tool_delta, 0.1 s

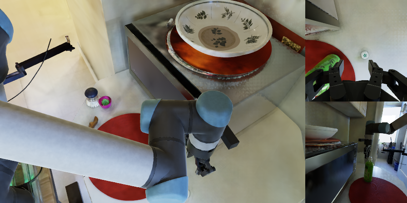R 130 670 282, 0 100 -1, 38 -1 -93, 50. Camera 850, 0 79 61, 100 0 0

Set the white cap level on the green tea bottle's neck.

R484531562500500506500
